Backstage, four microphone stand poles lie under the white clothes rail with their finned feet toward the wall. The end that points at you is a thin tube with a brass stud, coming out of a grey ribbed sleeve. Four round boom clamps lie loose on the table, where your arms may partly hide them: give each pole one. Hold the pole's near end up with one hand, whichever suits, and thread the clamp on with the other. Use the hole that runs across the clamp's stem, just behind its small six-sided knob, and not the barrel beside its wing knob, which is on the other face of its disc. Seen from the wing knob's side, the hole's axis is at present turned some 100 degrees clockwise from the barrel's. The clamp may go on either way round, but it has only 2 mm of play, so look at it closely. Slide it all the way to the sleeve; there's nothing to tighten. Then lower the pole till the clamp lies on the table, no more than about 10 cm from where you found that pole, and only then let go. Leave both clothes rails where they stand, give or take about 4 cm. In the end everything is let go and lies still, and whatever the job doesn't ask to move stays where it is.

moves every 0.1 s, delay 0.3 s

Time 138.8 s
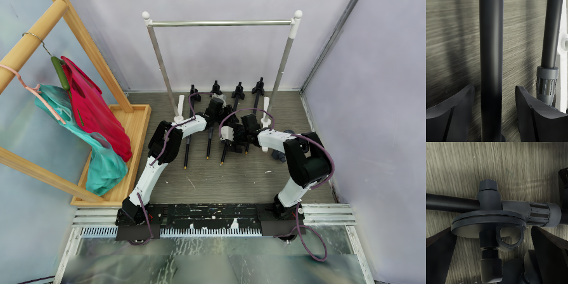C561 R521702370438572531504464593086 L527704403565555553573434480047

R517485489499501499500 L488490498503499498500
R527476485499502497500 L481486492
R533467481499503497500 L477481490501499499500
R535468478498503496500 L478478493
R535477475492509494500 L480472497502500498500
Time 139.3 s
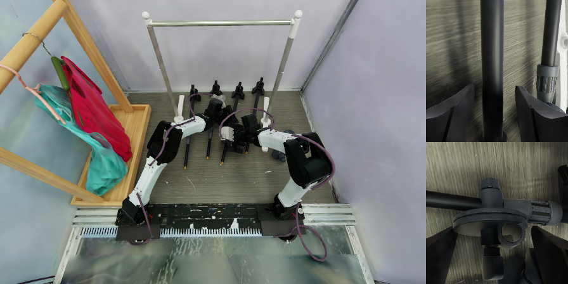C561 R523700370438572531504463593086 L525703400565555553573434480047

R534483474488514491500 L481471499501500498500
R534485476486519490500 L482472499500500499500
R534482480487523489500 L481477496498500501500
R535481482487525489500 L481481494497500502500
R535483482486527489500 L481485494496501503500
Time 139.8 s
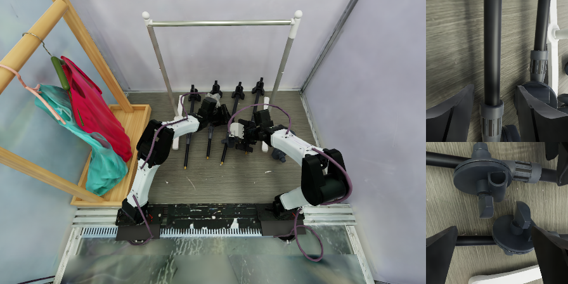C561 R534689366447577536511465593086 L519694398565553555572433480047

R534486482486528489500 L482488494495501503500
R533488481486528489500 L482489495495501503500
R532491481486528489500 L483489496496501503500
R531493482486528488500 L484486498498501502500
R530497483486527488500 L485485500
